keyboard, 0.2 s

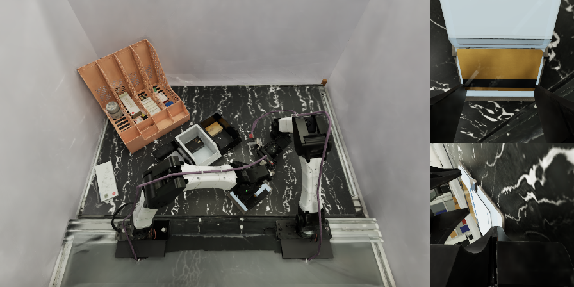R 172 949 410, -70 51 -50, 40 86 32, 0. L 92 935 308, 23 96 19, 65 0 -76, 85. Camera 962, -2 86 51, 100 2 0

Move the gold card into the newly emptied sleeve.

L> d1 w1 x5
